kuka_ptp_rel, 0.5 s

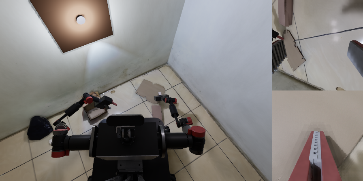R joints 133 -84 -106 -23 26 32 -15, 581 -306 31, 54 9 -83, 16 -99 0, 0. L joints -111 -64 138 -102 -59 68 123, 389 173 231, 0 -62 -79, -20 77 -60, 70. Camera -129 -40 1490, 48 -1 -88, -2 -100 0

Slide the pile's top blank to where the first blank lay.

R: PTP_REL {A1 0.59, A2 -0.37, A3 -0.06, A4 2.58, A5 1.04, A6 -1.77, A7 -1.30}
L: GRIP(70.0)
